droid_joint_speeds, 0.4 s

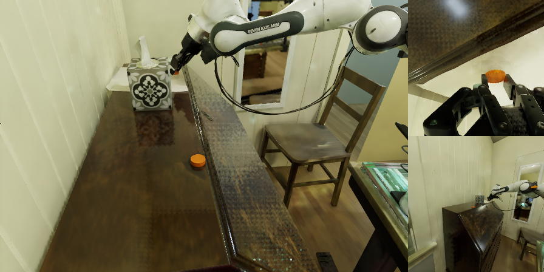R joints -40 46 25 -61 -22 142 9, 824 -379 422, 56 -23 -80, 40 92 1, 31. Camera 643 598 744, 6 -84 -54, -100 -7 0

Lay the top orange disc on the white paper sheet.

[-0.01, 0.00, 0.01, 0.00, 0.00, 0.00, -0.01, 0.47]
